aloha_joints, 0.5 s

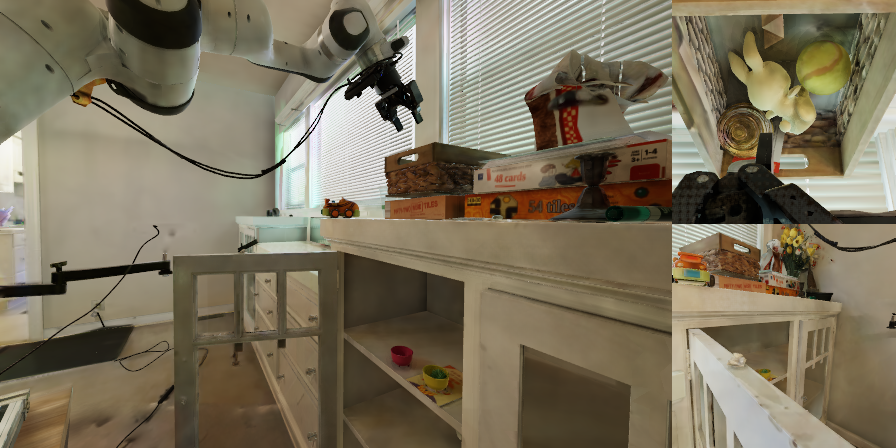R joints 17 37 -30 -42 11 115 10, 843 -6 648, 61 -13 -78, 21 98 0, 72. Camera 192 -462 394, 64 77 -3, 77 -64 0
[0.292, 0.651, -0.526, -0.728, 0.199, 2.012, 0.171, 0.82]

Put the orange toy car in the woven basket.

[0.458, 0.624, -0.579, -0.732, 0.097, 1.836, 0.389, 1.00]
